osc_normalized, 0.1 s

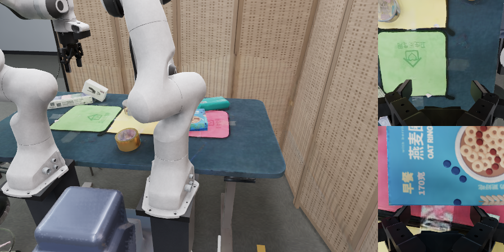R 468 -162 34, 6 -17 -98, -97 -22 -2, 85. L 330 260 308, -2 1 -100, -100 -4 2, 85. Camera -664 -423 636, 86 15 -49, 17 -99 0

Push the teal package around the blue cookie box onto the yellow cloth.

[0.020, -0.030, 0.001, 0.001, 0.003, -0.053, -1.00, 0.000, 0.000, 0.000, 0.000, 0.000, 0.000, -1.00]
